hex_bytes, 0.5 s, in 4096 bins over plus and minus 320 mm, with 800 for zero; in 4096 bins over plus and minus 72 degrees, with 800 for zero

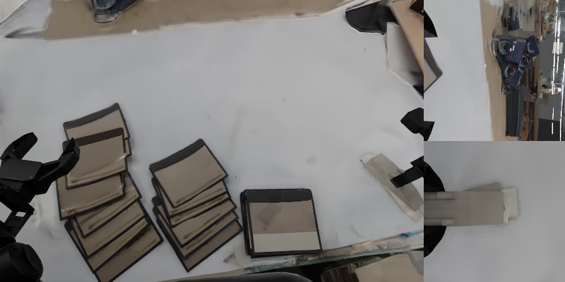R 532 672 222, 0 100 0, 90 0 44, 41. L -359 514 278, 15 25 96, 99 -2 -15, 94. Camera 720, 0 89 45, 100 0 0

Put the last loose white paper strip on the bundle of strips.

7FF7FD8688047FD801A46800800800800800800000
